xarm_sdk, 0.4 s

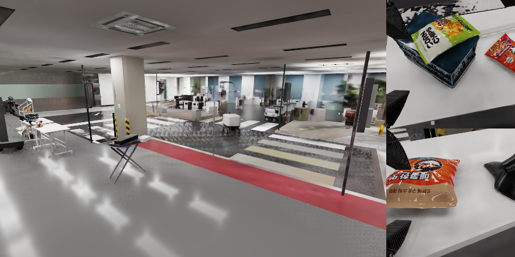R 370 -677 8, 68 -34 -65, -58 28 -76, 78. L 314 398 355, 48 -12 -87, -84 21 -50, 79. Camera -1186 -7449 1100, 77 60 -22, 62 -79 0
right.set_servo_cartesian([369.9, -677.1, 8.2, -130.3, -0.3, -116.3])
right.set_gripper_position(727)
left.set_servo_cartesian([314.0, 398.1, 354.8, -150.2, -0.3, -104.0])
left.set_gripper_position(736)

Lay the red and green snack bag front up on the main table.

right.set_servo_cartesian([378.0, -680.3, -11.5, -130.7, -0.2, -116.8])
right.set_gripper_position(730)
left.set_servo_cartesian([314.0, 398.2, 354.6, -150.2, -0.3, -104.0])
left.set_gripper_position(744)
